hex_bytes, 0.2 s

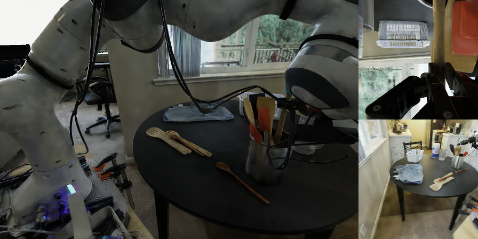R 354 215 535, 10 43 90, -99 -3 12, 18. Camera 477, -1 44 90, 100 2 0

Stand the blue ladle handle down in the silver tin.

9447FF898800800800FFF
